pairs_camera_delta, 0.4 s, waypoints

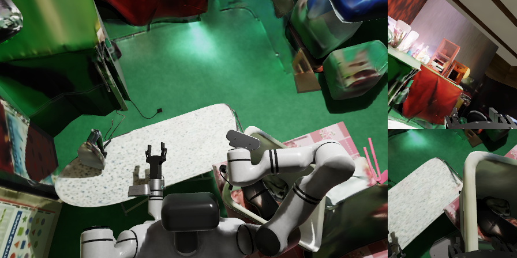R 136 154 1060, 8 21 97, 93 33 -15, 64. L -157 76 1281, -2 -96 29, 85 -17 -50, 64. Camera 1397, -1 -35 -94

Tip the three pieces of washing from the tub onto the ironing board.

R: position x=+2 y=+9 z=+29 rotation rx=-0.1 ry=+0.0 rz=-0.1 | L: position x=+0 y=+0 z=+0 rotation rx=-0.1 ry=-0.1 rz=+0.0
